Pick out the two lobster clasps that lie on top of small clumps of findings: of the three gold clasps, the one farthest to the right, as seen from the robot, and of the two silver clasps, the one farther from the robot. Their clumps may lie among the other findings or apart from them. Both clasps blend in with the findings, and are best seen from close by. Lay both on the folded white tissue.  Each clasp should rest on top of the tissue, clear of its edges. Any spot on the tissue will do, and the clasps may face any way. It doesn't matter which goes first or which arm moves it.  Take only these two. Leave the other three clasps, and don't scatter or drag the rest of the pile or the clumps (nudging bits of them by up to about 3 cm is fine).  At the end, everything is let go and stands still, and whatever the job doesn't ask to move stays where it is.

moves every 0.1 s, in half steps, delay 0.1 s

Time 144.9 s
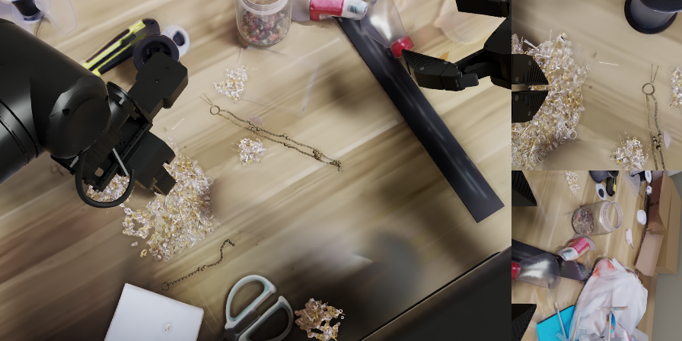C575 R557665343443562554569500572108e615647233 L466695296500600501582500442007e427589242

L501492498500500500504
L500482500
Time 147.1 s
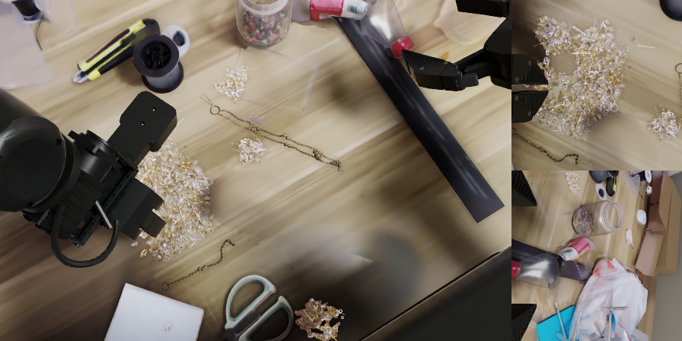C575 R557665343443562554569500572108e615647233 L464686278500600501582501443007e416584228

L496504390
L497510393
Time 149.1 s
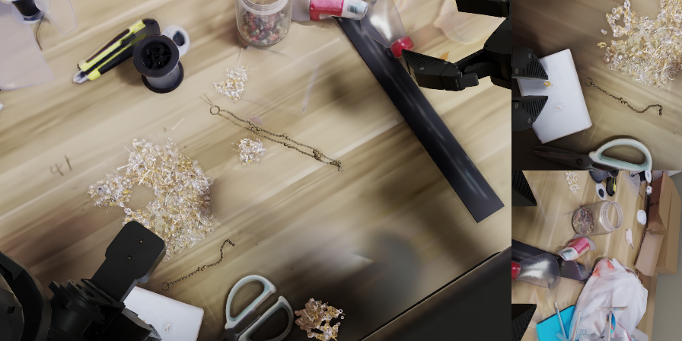C575 R557665343443562554569500572108e615647233 L462686245501600499582499442021e406586202

L495446509
L497474505
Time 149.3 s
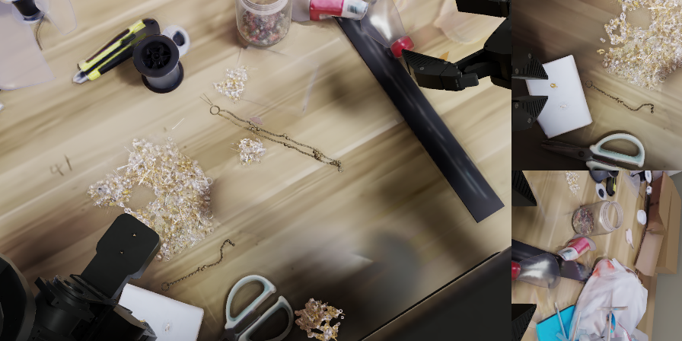C575 R557665343443562554569500572108e615647233 L462679246501600500582499442021e406583202

L497492505
hold
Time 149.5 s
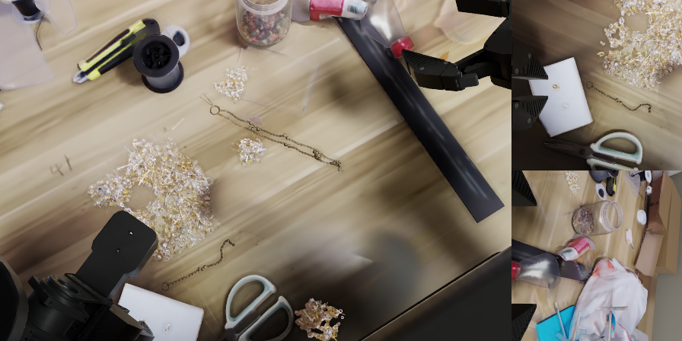C575 R557665343443562554569500572108e615647233 L462677246500600500582500442021e406581201

hold
hold
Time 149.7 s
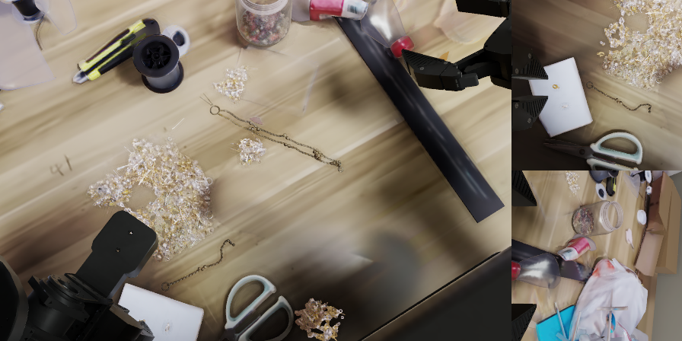C575 R557665343443562554569500572108e615647233 L462677246500600500582500442021e406581201

hold
hold
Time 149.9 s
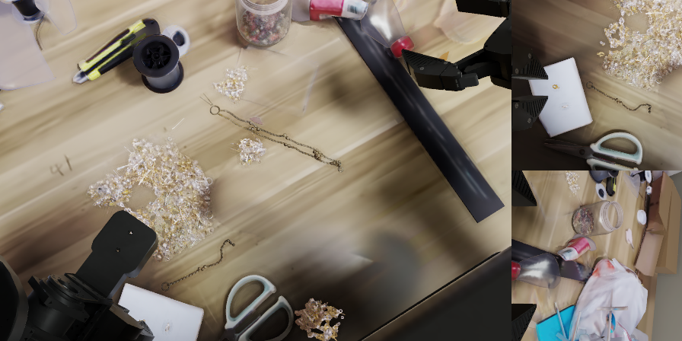C575 R557665343443562554569500572108e615647233 L462677246500600500581500442021e406581201

hold
hold
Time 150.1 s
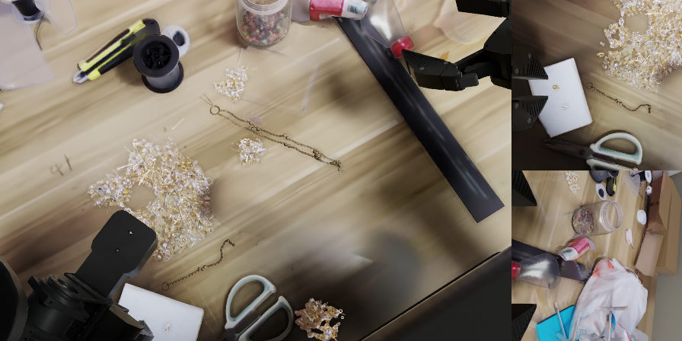C575 R557665343443562554569500572108e615647233 L462677246500600500582500442021e406581201

hold
hold
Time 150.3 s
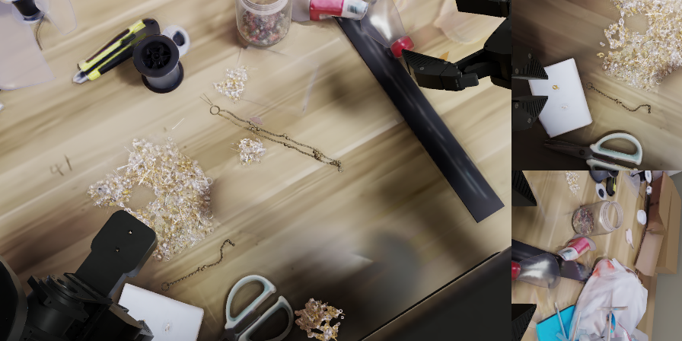C575 R557665343443562554569500572108e615647233 L462677246500600500582500442021e406581201

hold
hold
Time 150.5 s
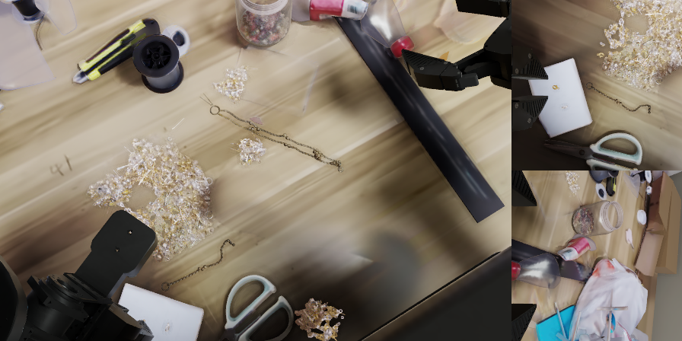C575 R557665343443562554569500572108e615647233 L462677246500600500582500442021e406581201

hold
hold
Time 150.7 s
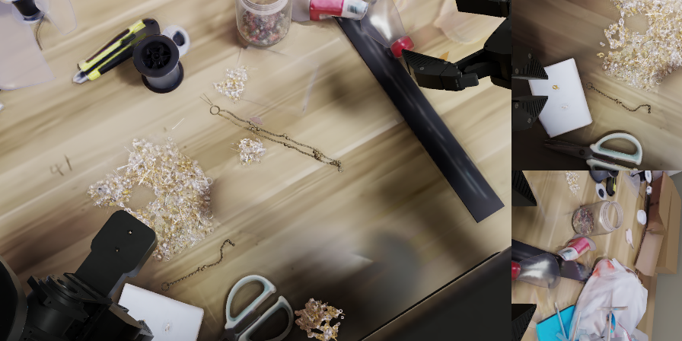C575 R557665343443562554569500572108e615647233 L462677246500600500582500442021e406581201

done
